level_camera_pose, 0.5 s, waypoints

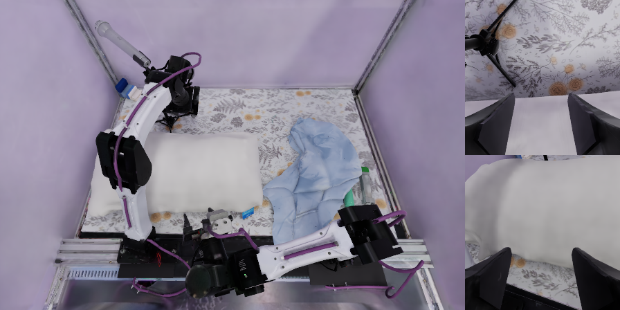R -103 629 186, -35 4 94, 91 25 32, 67. L -189 687 586, 0 87 49, 100 4 -8, 57. Camera 855, -2 86 51, 100 2 0
R474657296465504594591525532067 L453672397500587549600504492057

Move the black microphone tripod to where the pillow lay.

R482645303463500593583544533067 L453666400492572568600504507058
